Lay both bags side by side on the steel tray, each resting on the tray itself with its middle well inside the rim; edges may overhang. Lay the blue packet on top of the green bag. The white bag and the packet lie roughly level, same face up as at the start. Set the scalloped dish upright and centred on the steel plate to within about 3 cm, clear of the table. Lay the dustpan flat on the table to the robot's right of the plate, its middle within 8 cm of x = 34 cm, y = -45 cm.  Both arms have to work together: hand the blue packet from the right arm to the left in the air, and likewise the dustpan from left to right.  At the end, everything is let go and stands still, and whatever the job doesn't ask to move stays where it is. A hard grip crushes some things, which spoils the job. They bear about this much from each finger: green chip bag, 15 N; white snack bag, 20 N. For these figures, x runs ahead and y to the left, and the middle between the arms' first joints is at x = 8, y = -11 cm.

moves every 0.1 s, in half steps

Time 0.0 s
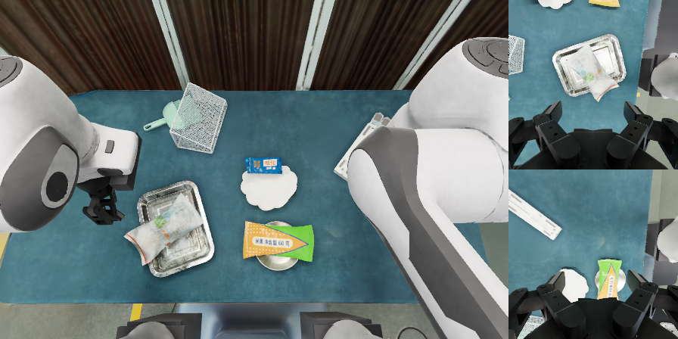C567 R555635298500600498498498400085e555551181 L432640296499600496501496400085e431551182

R491508508500500500485 L499510503499504498475
R482514516501500502485 L499520505499510498475
R467528530499500503488 L497536511499514494478
R460534538500500504500 L497542514499518494488
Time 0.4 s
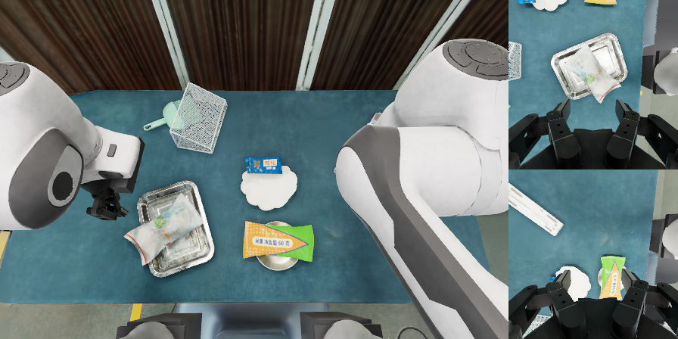C567 R550639302499600498499498400070e555549186 L431645298501600495493495400061e430550185

R456536543500498504500 L495548515499520491500
R456534543 L498548515499522491500
R457534540500500504500 L498550515499522491500
R455534541 L498550515498522492500
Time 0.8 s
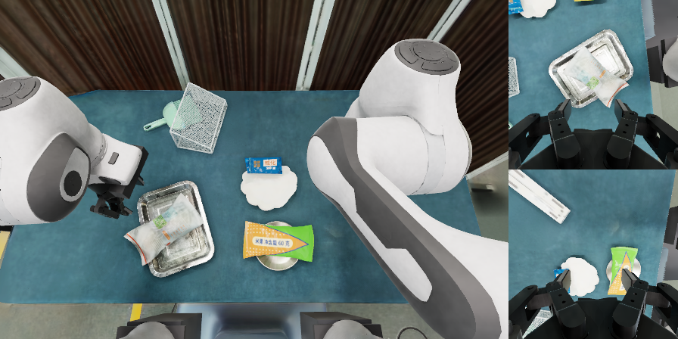C567 R540647312495600499499499400070e555545200 L430656301506600493474494404060e427546195

R457536540499500505500 L499552517498522492500
R455536541499498505500 L497552518499522491500
R456534543 L497550518499522491500
R457534540500500504500 L495550515499522491500
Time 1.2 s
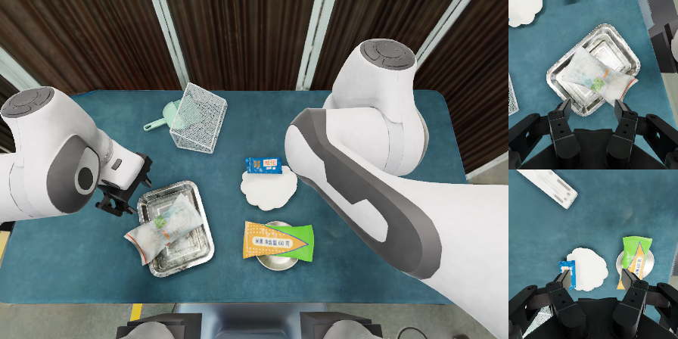C567 R531655320492600498500498400070e554544213 L429667304510599490458495409060e426544207

R454534540500500504500 L496550516498522492500
R455536541500498504500 L497550518498522492500
R456536543500498504500 L499550517498522492500
R455536541 L497550518499522491500
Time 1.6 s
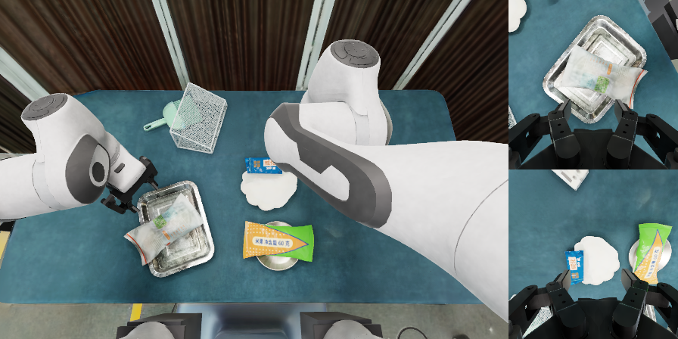C567 R523661327490599499502499400070e552544224 L429676306513598487445496417060e426544218

R458534539500500504500 L496548516499520491500
R462530534 L498540515500518493500
R473520526500500504500 L500528512500512496500
R477516521 L500522507500510496500
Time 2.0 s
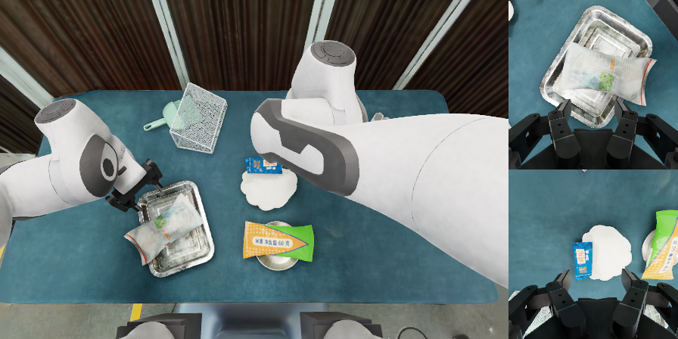C567 R516667334487599499502499400070e550546235 L428684309516598484435498424060e427545229

R480514517 L497518507500508496500
R480516517 L498518508498506497500
R483514515501500502500 L500514507499506498500
R488508512 L501512506499506498500
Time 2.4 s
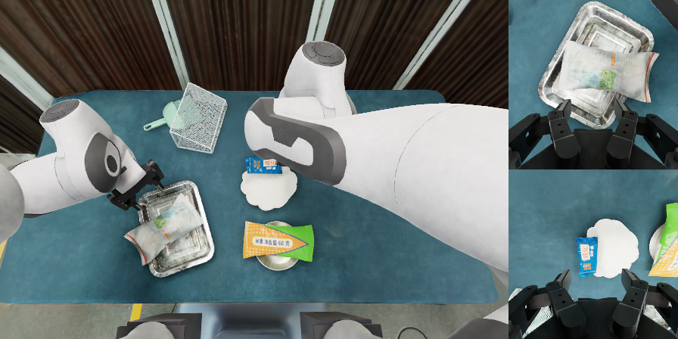C567 R513670337486599500502500400070e549547239 L428687310516597483431499427060e428545233

R492506507 L501508502
R490506506 L499508503501502497500
R489508509 L500510504501504497500
R487510510499500503500 L499512505499506498500
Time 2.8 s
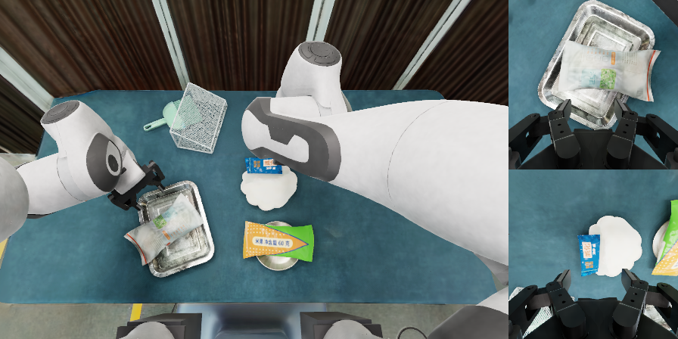C567 R512671338486599499502500400070e549548240 L428688310517597483430500429060e428546235

R491508508 L499512505
R496504505 L500506504
hold
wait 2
R498510501 L500516500
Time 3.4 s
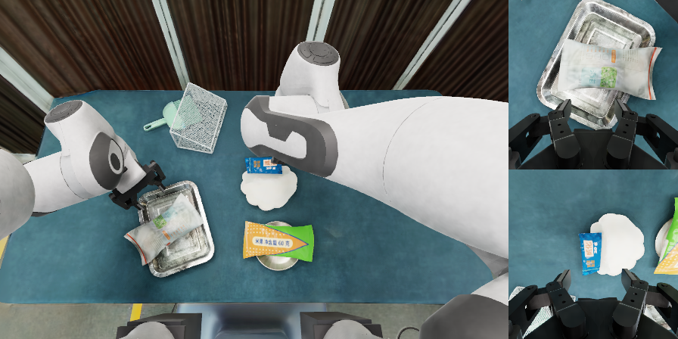C567 R511672339485599499502500400070e549548242 L428689310517597482429499430060e429547238

R498520504499500503500 L500530500
R497532507500502507500 L500550500
R498538508500502507500 L503558501
R500542507500502507500 L503554501
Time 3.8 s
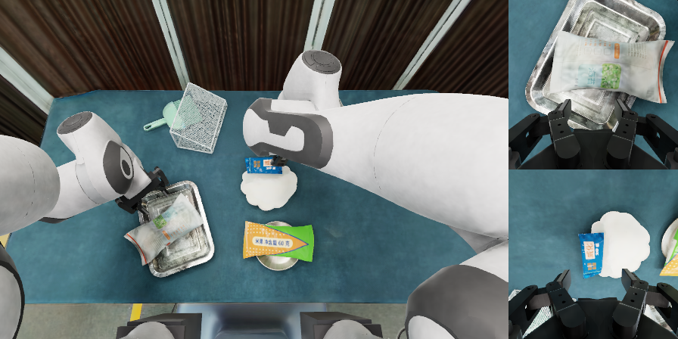C567 R511678340481598499501499400070e548550247 L428700310517597482429499430060e431549246

R494542506500502507500 L502546503
R495538508502500508500 L504538502
R497534507501500506500 L504538500502502499500
R498526504500502504500 L515524486502510499500
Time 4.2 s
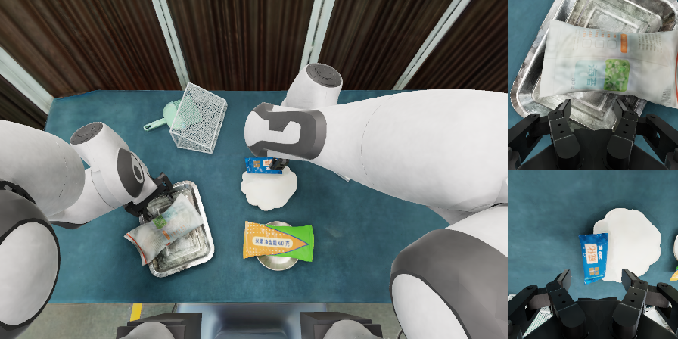C567 R510686341477597499500499400070e548553252 L428708309517597482427500431060e433552253

R498520504 L524506478500514500500
R498508504 L530494472500516500500
L528496473500520500500
L526500473500522500500
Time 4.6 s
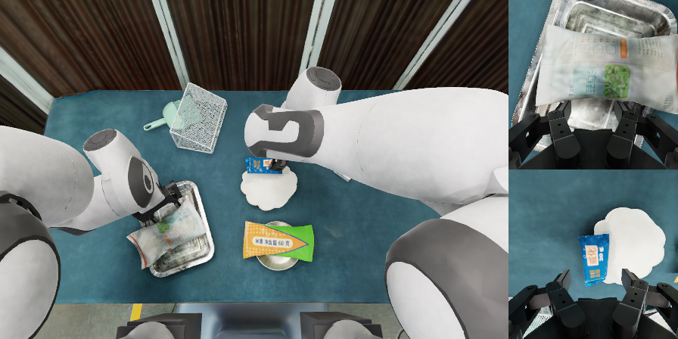C567 R510688341476597499499499400070e548553254 L434708304515597480419500442060e434551251

L527500474500522500500
L527498474500522500500
L526498473500522500500
L522498475501518502500
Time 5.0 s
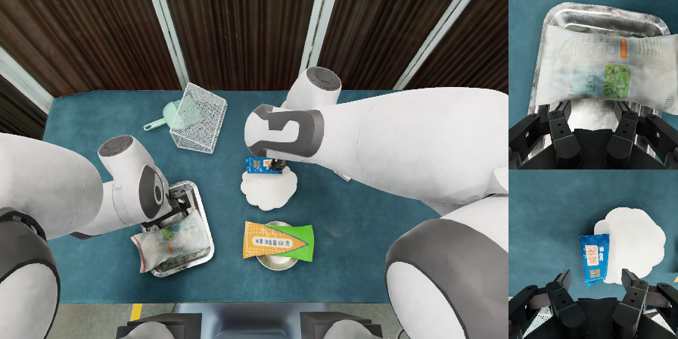C567 R510688341476597499499499400070e548553254 L440708299511597478410500456060e435550249

L520498479501516502500
L506486491500508500500
L495474503
L488454507
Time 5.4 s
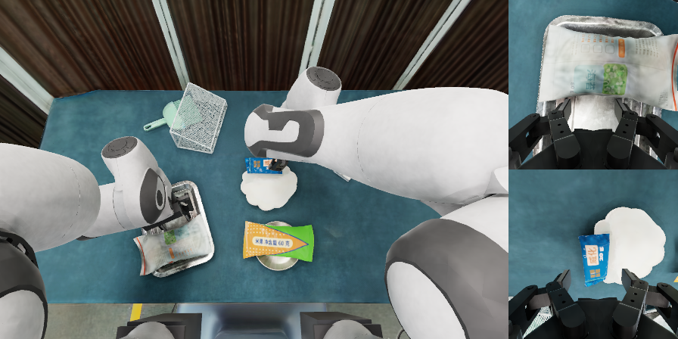C567 R510688341476597500499499400070e548553254 L441705298510597478408501460060e435549244

L491446505
L497456502
L496466500
L496474498
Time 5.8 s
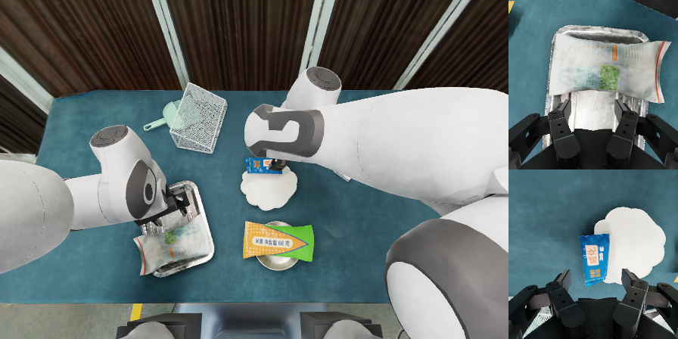C567 R510688341476597500499499400070e548553254 L440696298510597478408501460060e432546236

L497472499
L496476498
L496484498
L496488498
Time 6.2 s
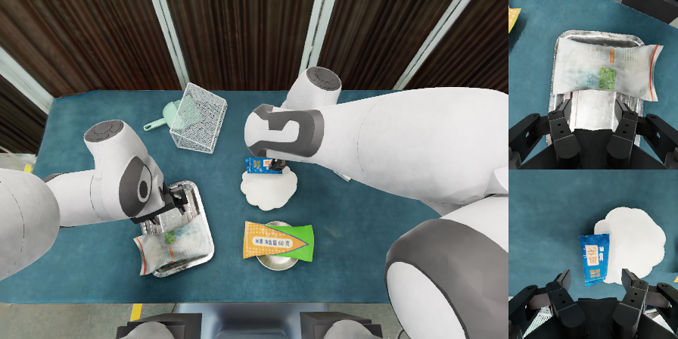C567 R510688341476597500499499400070e548553254 L440692298511597478408501460060e431545232

L497486499
L497484499
L497484499
L497488499
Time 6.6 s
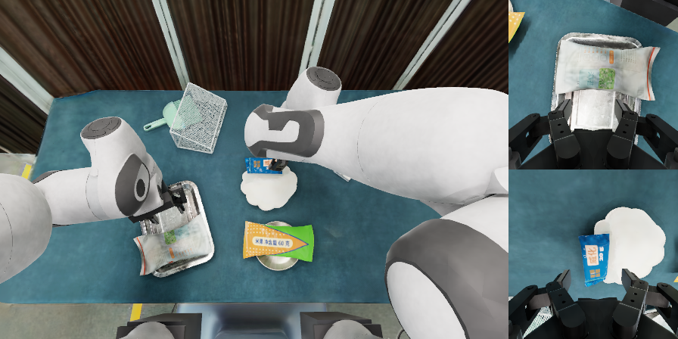C567 R510688341476597500499499400070e548553254 L440690298511597478408501460060e430545229

L497494499
L497496499
L497498499
L497498499
L497498499
L497498499
hold
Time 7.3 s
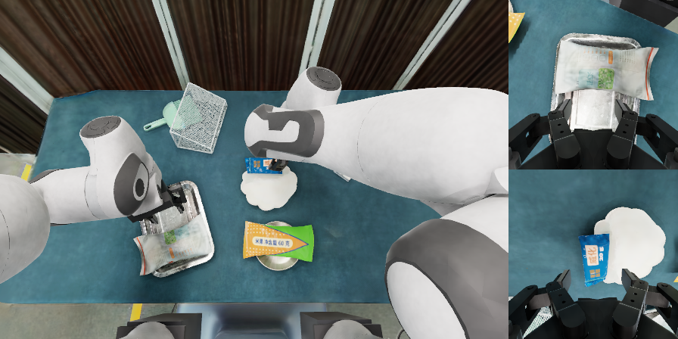C567 R510688341476597500499499400070e548553254 L440689298510597477408500460060e430544229

hold
hold
hold
R500512500 L512500497501496502525
R500524500 L527500495502490503525
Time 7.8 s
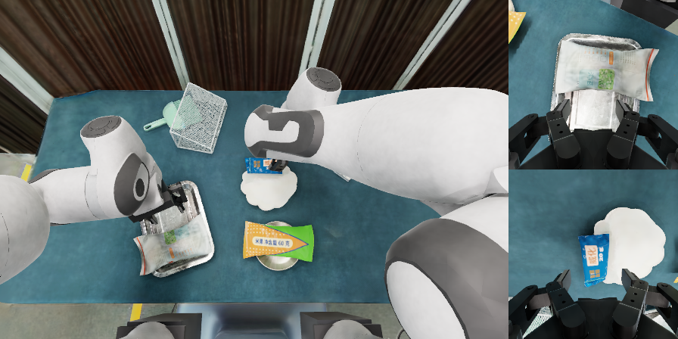C567 R510689341476597499499499400070e548554255 L441689298510597478409499458068e430544228

R501542502 L550500490505482504522
R499550503501500502500 L563502488505476504513
R499542503 L566504486505474504500
R498532504 L567504487505474504500
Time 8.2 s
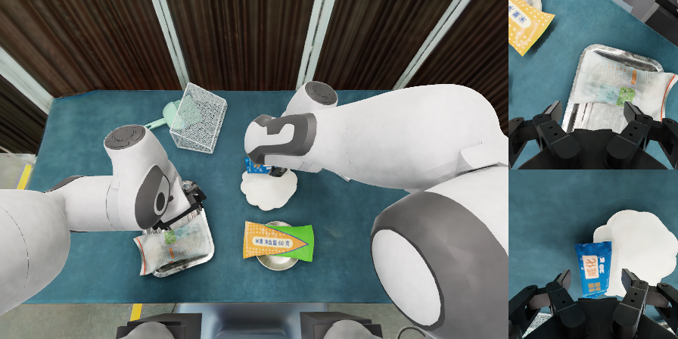C567 R510698341476597500499500400070e547557260 L453689296510598482418498443085e432544225

R498526504 L568504489507474503500
R498528504 L567502487507472503500
R499528503 L566502486507472503500
R499524503 L566502486505472504500
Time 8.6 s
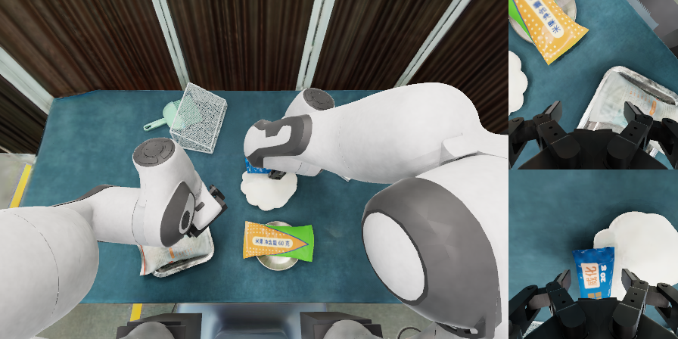C567 R510703341476597500499500400070e547560264 L467689293510599488432498427085e434544224

R499512503500500500460 L567502487506472506500
R499504503500500500460 L567504487506472506500
R499498503500500500464 L567506487505472504500
R498500501498500501473 L565506488505472504500
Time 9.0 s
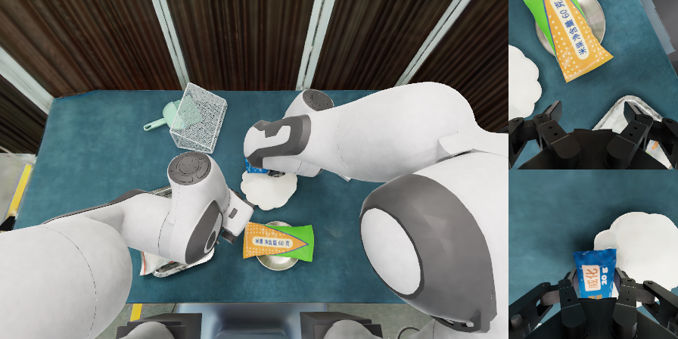C567 R510704341476597500499500400048e547560265 L481690290508599493449498414085e438544223

R500502500498500501482 L566504490505472504500
R500502500500500500482 L565504488506474506500
R500490500500500500482 L565504488506474506500
R500478500 L566504490506472506500
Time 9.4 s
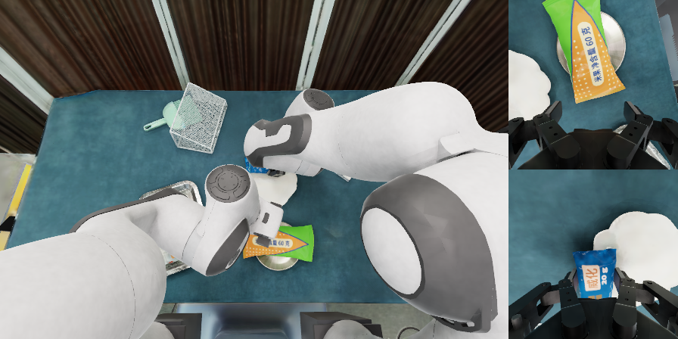C567 R510703341475597500499500400048e547560264 L494690288505600498468500405085e442545225

R500456500 L565504488505474504500
R501446497 L558504491505478504500
R502458496 L540504492502484503500
R502472496 L530502496502488503500
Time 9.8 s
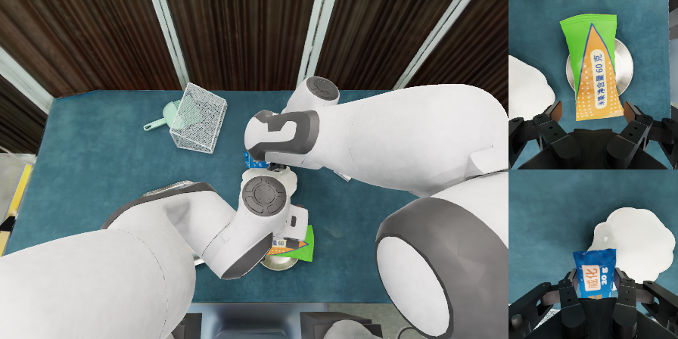C567 R510694341475597500499500400048e548556258 L504690286502600502482502402085e445546228

R502478499 L527502495501488502500
R502474499 L529502494503490501500
R501476497 L525504494501492502500
R501484497 L519504496501494502500
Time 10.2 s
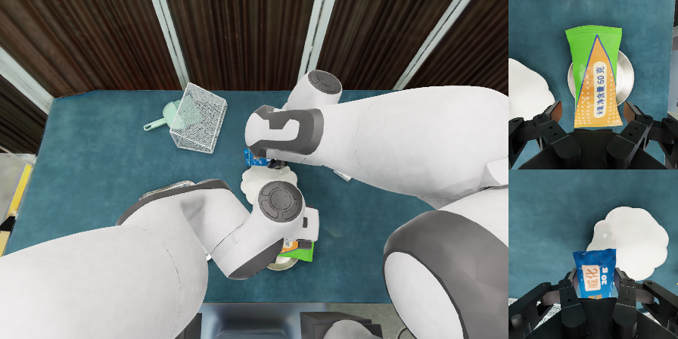C567 R510690341475597500499499400048e548554255 L509690285501600503489503401085e446546230

R501492497 L513502499
R502488499 L512502497500496500500
R502486499 L514502496500494500500
R502484499 L517502494501494502500
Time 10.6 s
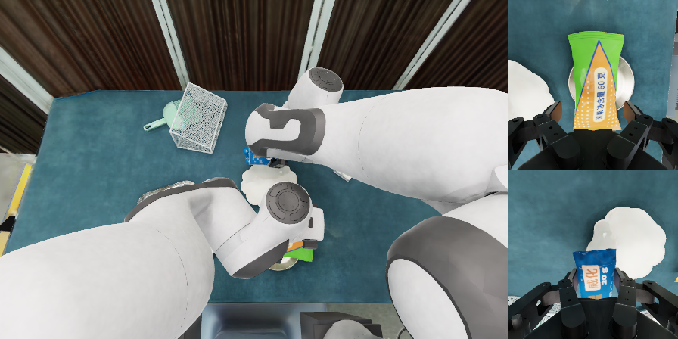C567 R510688341475597500499500400048e548554254 L511690285500600504492504400085e447547231

R501488497 L516502495
R502494499 L508502498
L504502500
L502502499
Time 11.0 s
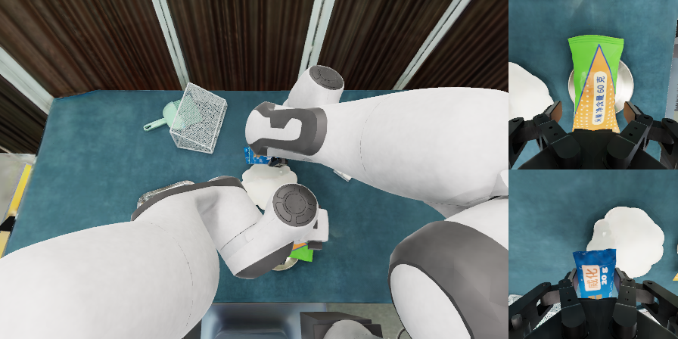C567 R510687341475597500499499400048e548553253 L513690285500600504493504400085e448547231

hold
hold
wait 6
L500514500
L502528499
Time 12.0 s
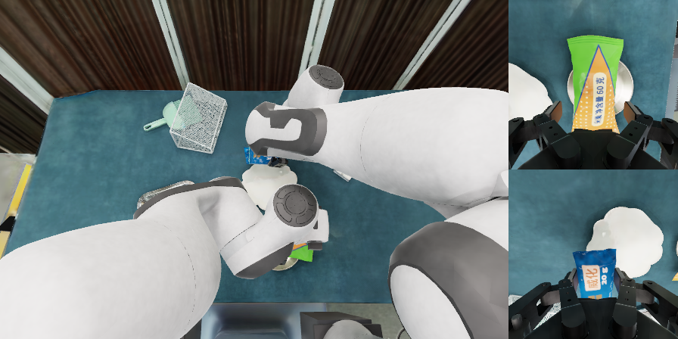C567 R510687341475597499499499400048e548553253 L513692284500600504493504400085e449547233

L500548500500498500500
L499556503
L499548503
L503538501
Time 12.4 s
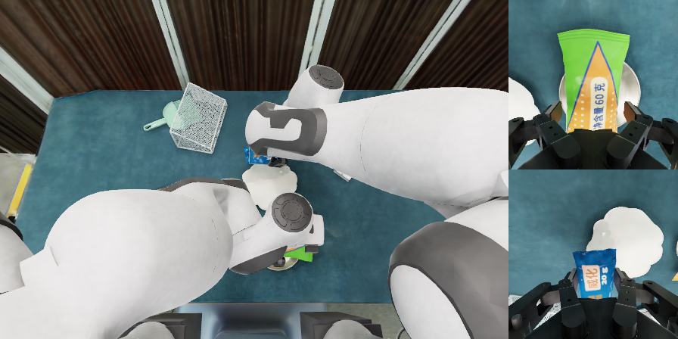C567 R510687341475597499499499400048e548553253 L513703284500600503494503400085e454552243

L502528503
L500530504
L498530504
L498526504
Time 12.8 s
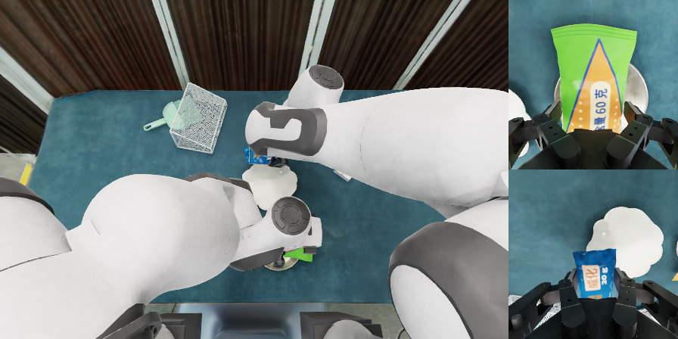C567 R510687341475597499499499400048e548553253 L513708284500600503494503400085e456554247

L499512503502500499491
L502502503502500499491
L499496503500500500494
hold
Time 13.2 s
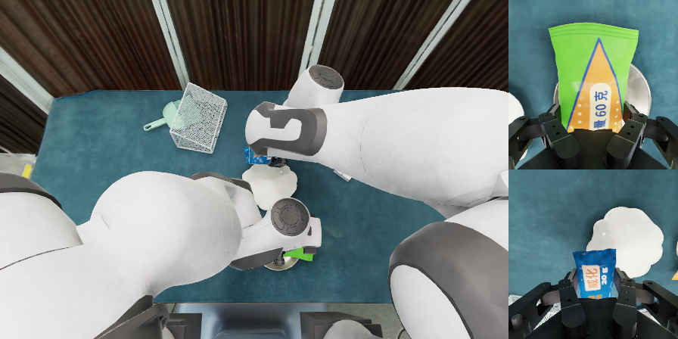C567 R510687341475597499499499400048e548553253 L513709284501600504495504400076e457555248

L497486499
L497474499
L497450499
L497436499
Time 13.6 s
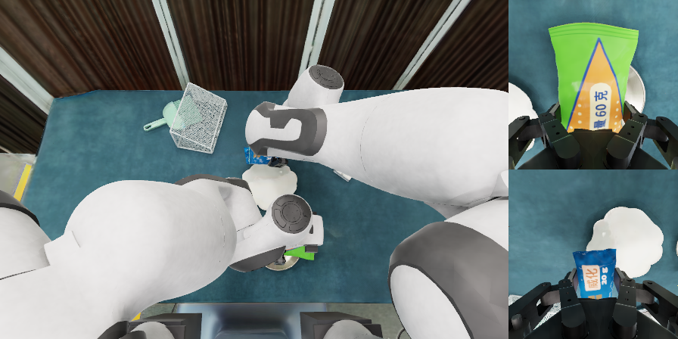C567 R510687341475597499499499400048e548553253 L514703285501600504495504400076e454552244

L497432499
L496438498
L496458498
L496470498
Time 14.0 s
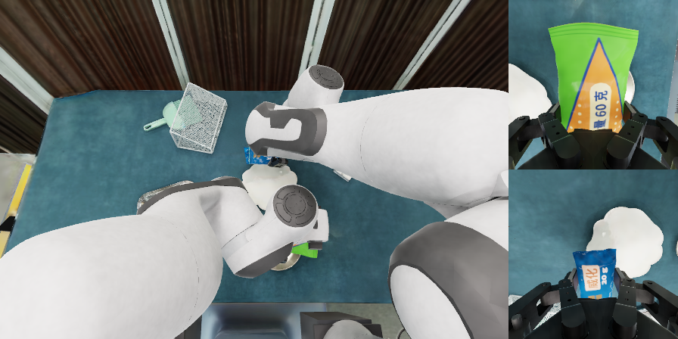C567 R510687341475597499499499400048e548553253 L513692285500600504495504400076e449547233

L499488498
L499496498
hold
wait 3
L486500504500498500500
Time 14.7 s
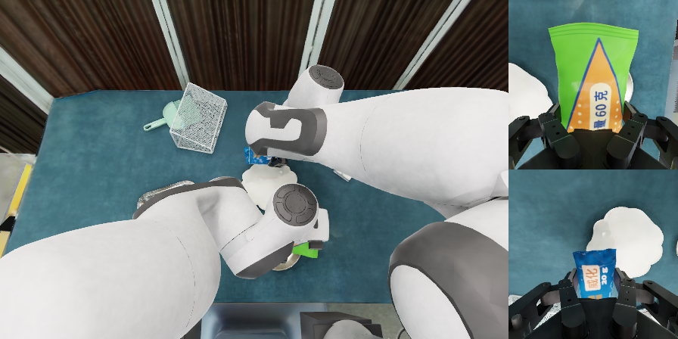C567 R510687341475597499499499400048e548553253 L513691284500600503495503400076e448547232

L470500509500496500500
L448500515501494502500
L439500519501492502500
L434500522500490500500
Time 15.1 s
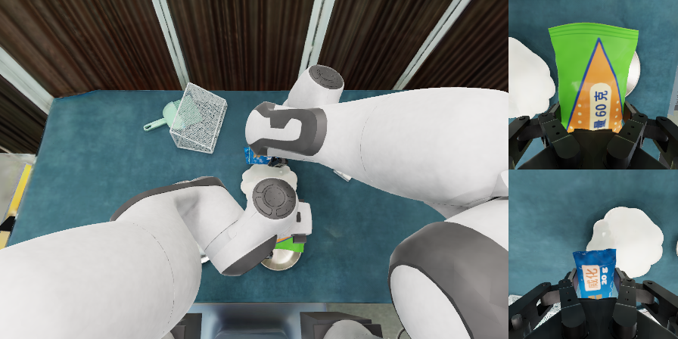C567 R510687341475597499499499400048e548553253 L502691288499600503500503400076e445546230

L434500522502490499500
L433500520502492499500
L434502519500492500500
L434500522500492500500
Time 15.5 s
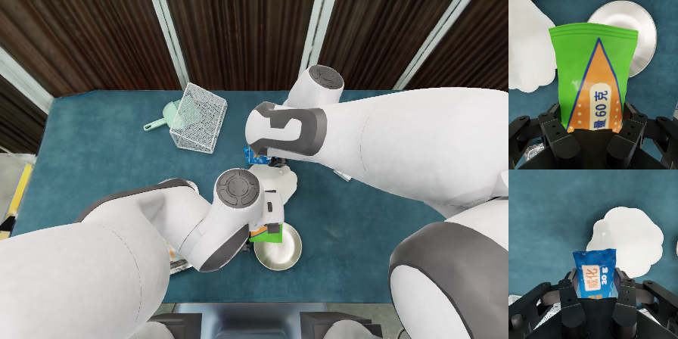C567 R510687341475597499499499400048e548553253 L488691292499600503507503400076e442545227

L434500522500492500500
L434500519500492500500
L434502519500492500500
R491498494500496500490 L434502522500490500500
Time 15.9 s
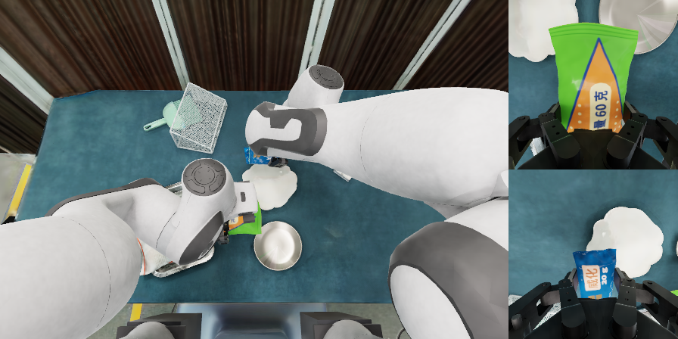C567 R510687341475597499500499400048e548553253 L473692297498600502515502401076e439544226

R484496486500494500490 L434500522500490500500
R474496476500492500490 L434500522501492502500
R473496472500490500490 L434500522503492501500
R469496468500486500490 L433502520501492502500
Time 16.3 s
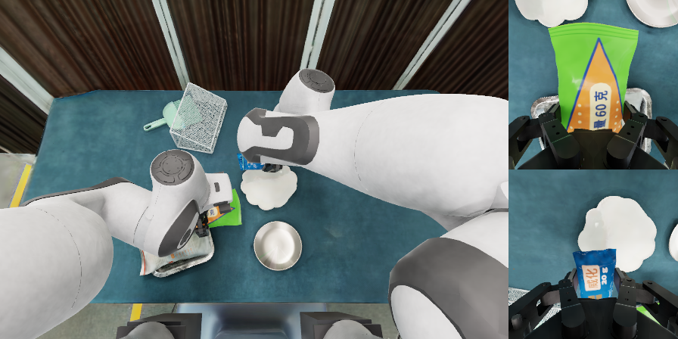C567 R505686336476597497507499400048e547552251 L461692301498600502521503402076e436544227

R467494469500486500490 L431502518500492500500
R465494465500486500490 L433500520500492500500
R465494465501486502490 L434500522501492502500
R465496465501486502490 L434502522501492502500
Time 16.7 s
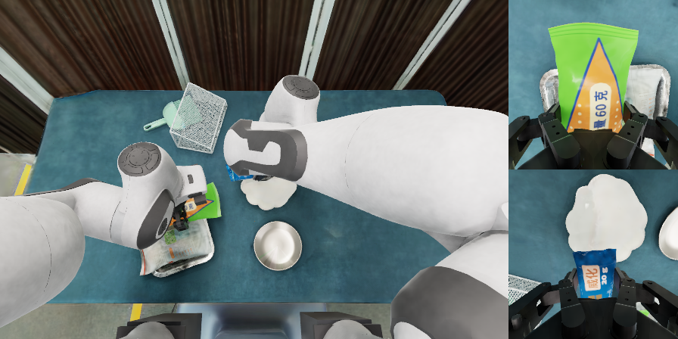C567 R497684329476597495518499402048e546551247 L446692304497600502528503404076e434544228

R466494467500486500490 L435504523501492502500
R466496467500486500490 L436514522500492500500
R467494469500486500490 L438520521500494500500
R471496471501488502490 L462540514
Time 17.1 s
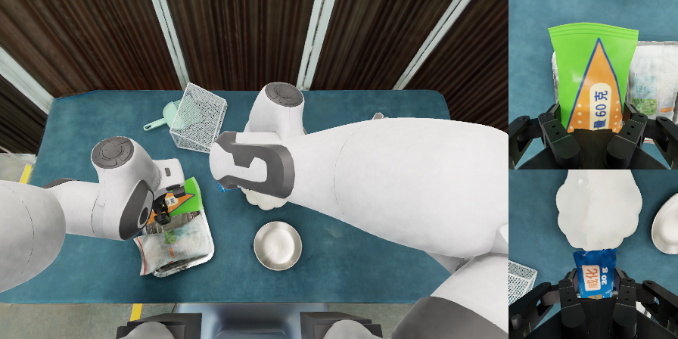C567 R490683323477597492528499404048e544550245 L434695308497600502533503406076e431546234

R472496473500490500490 L482554509501498502500
R479496480500492500490 L501554502
R484498486500494500490 L500542504
R494498494 L498528504
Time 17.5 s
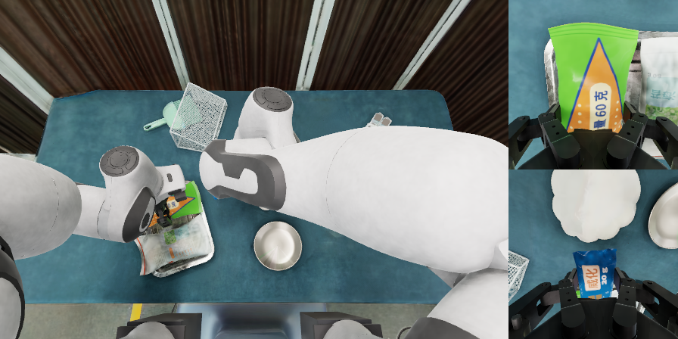C567 R486682319477597491533499405048e543549243 L433705309496600502533503406076e431549246

L499526503
L501516502500500500509
L499504503500500500509
L498496504500500500506
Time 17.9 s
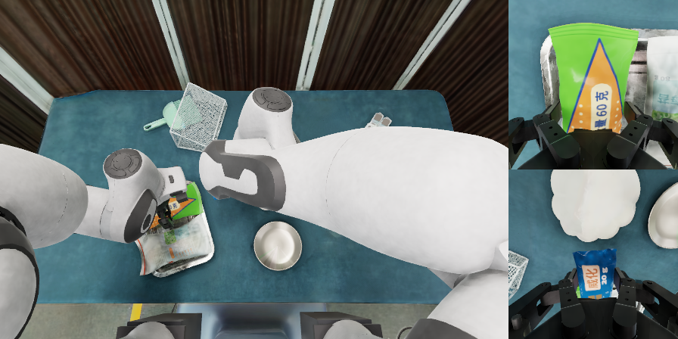C567 R486682319477597491533499406048e543549243 L433708309497600502533503406085e431550249

hold
L500486500
L502474499
L501458497
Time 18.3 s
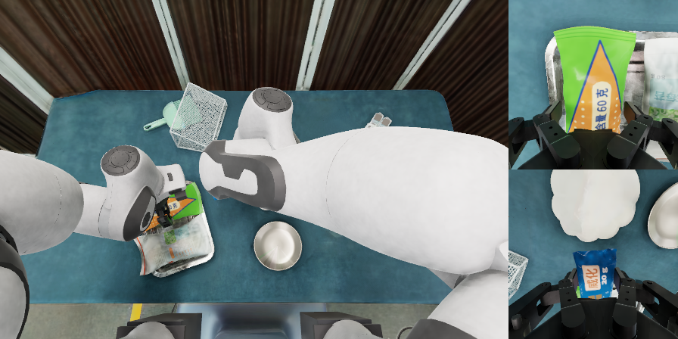C567 R486682319477597491533499406048e543549243 L433704309496600502533503406085e431549245

L500454496
L500446496
L499444498
L499452498
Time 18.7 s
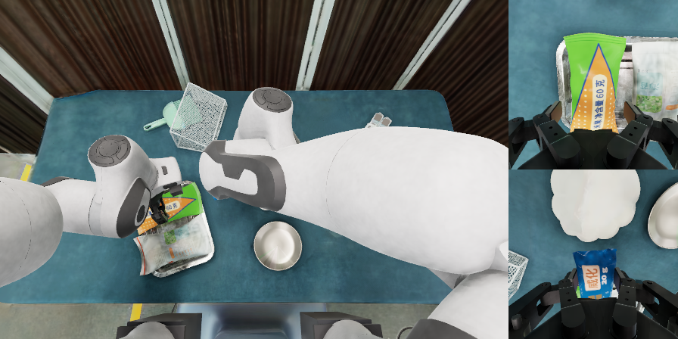C567 R486682319477597491533499406048e543549243 L432693309496600502533503406085e431545232

L499462498
L501472497
L502474499
L502478499
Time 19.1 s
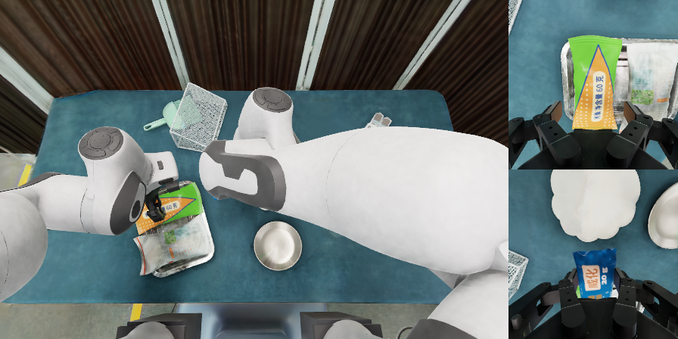C567 R486682319477597491533499406048e543549243 L432687309496600502533503406085e431544225

L502484499
L502488499
L500488500
L500486500
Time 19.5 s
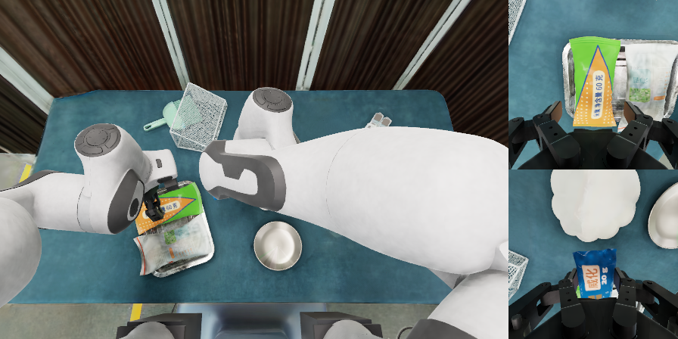C567 R486682319477597491533499406048e543549243 L432685309496600502533503406085e431544222

L500484500
L502488499
L502494499
hold
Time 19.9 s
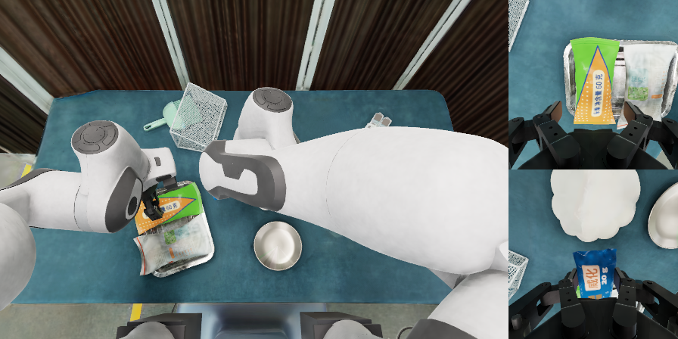C567 R486682319477597491533499406048e543549243 L433683309496600502533503406085e431544220

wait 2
L514496501503500493500
L527494502503500486500
L549490503507500477500
L560490506510500470500
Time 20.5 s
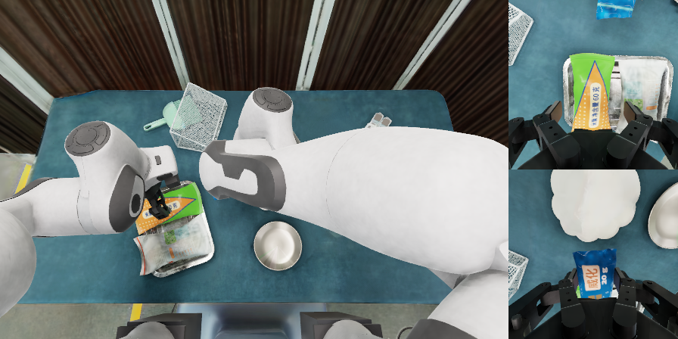C567 R486682319477597491533499406048e543549243 L440681310508600505534502406085e430543218

L569488505511502465500
L566488504510502466500
L565486507510500466500
L566486509513500467500
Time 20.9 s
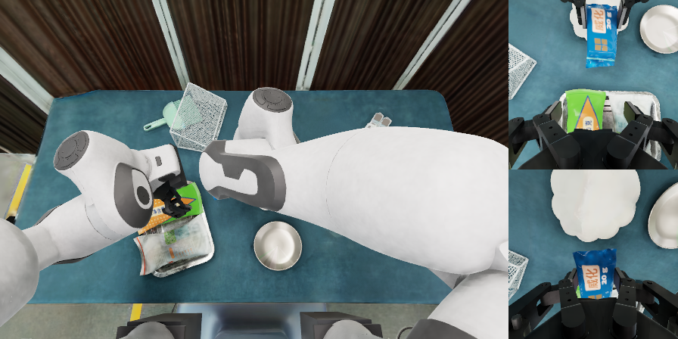C567 R486682319477597491533499406048e543549243 L454678311532594512533501406085e427544217

L566492509511500468500
L565496510510500470500
L538500509506500482500
L530508510503500489500
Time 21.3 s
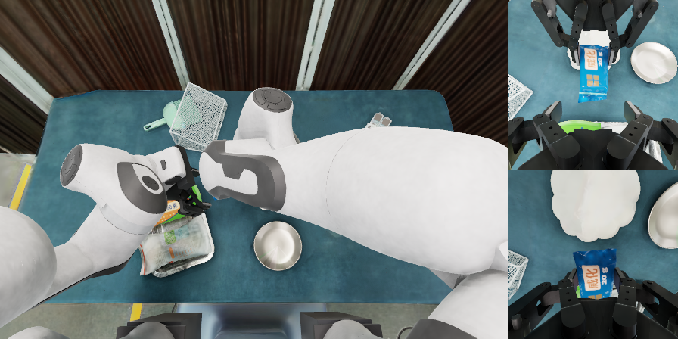C567 R486682319477597491533499406048e543549243 L466677312548586517533500406085e427544221

L529510508502500492500
L531510509504500491500
L521514508
L514514508
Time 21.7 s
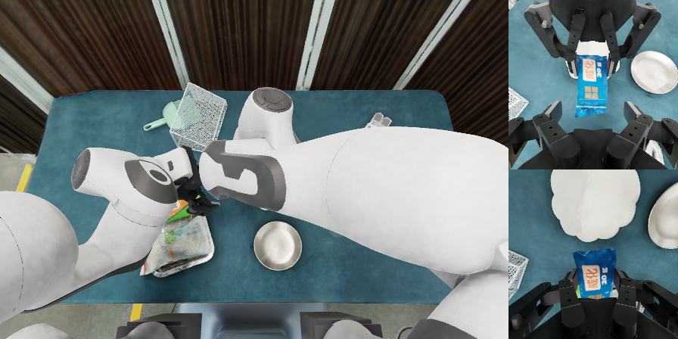C567 R486682319477597491533499406048e543549243 L471679314552583518533500406085e430544225

L517514508502500499500
L516512507
L508510505
L508508505
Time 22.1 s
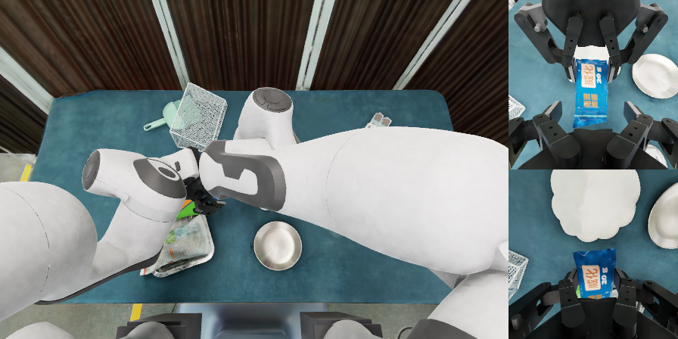C567 R486682319477597491533499406048e543549243 L474681314553583519533500406085e432544228

L508510505
L509512506
L508512505
L502506503500498500460
